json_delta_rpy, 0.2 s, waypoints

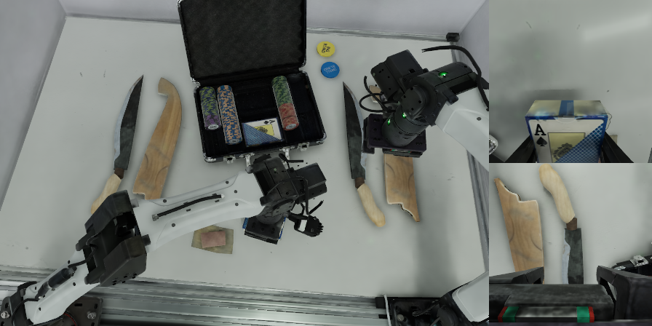R 316 -270 158, 7 -1 -100, 10 100 0, 59. L 192 -42 54, 0 -2 -100, -96 28 0, 61. Camera -5 7 851, 38 0 -92, 1 -100 0

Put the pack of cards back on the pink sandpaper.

{"right": {"position": {"x": 0.1, "y": -0.1, "z": 0.1}, "rotation": {"roll": 0.0, "pitch": -0.1, "yaw": 0.2}, "grip": 0.63}, "left": {"position": {"x": -30.7, "y": 99.8, "z": 20.0}, "rotation": {"roll": 0.2, "pitch": -0.2, "yaw": 0.1}, "grip": 0.53}}
